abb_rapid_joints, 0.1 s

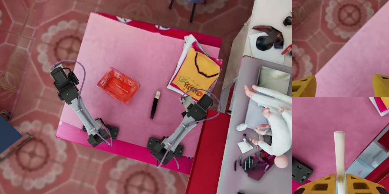R joints -25 72 76 -89 -3 -66, 184 -267 201, 8 2 -100, 65 -76 4, 6. L joints 48 69 86 -75 0 0, 179 390 286, 36 40 -85, 75 -66 0, 54. Camera -100 -104 1957, 18 5 -98, 27 -96 0
T_ROB_R: MoveAbsJ [-25.1,72.5,75.5,-88.9,-2.9,-65.5], vmax, fine, tool0;
T_ROB_R: g_MoveTo 6.2;
T_ROB_L: MoveAbsJ [48.4,69.0,85.6,-74.5,-0.1,-0.1], vmax, fine, tool0;
T_ROB_L: g_MoveTo 54.4;

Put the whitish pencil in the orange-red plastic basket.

T_ROB_R: MoveAbsJ [-16.7,76.0,77.0,-88.6,-4.5,-58.0], vmax, fine, tool0;
T_ROB_R: g_MoveTo 1.5;
T_ROB_L: g_MoveTo 54.7;
